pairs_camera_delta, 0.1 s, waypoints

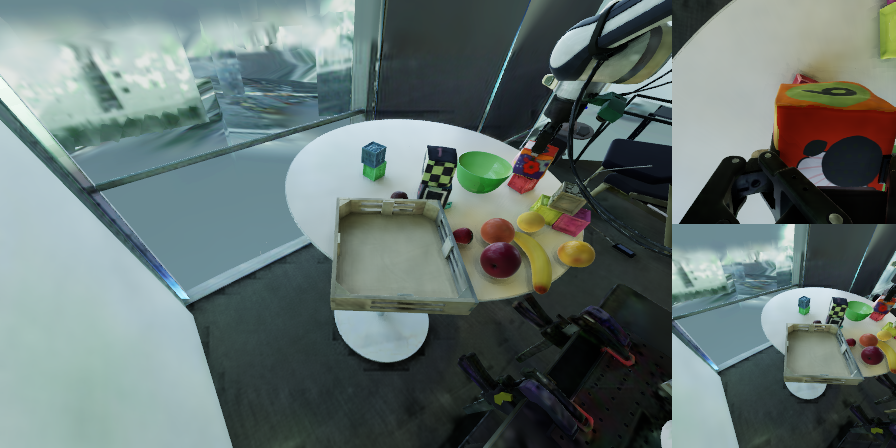R 582 -199 732, 0 70 71, -67 53 -52, 68. Camera 493, 0 -70 -72

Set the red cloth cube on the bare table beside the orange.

position x=+7 y=-15 z=-42 rotation rx=+0.0 ry=+0.0 rz=-0.3 grip=-25
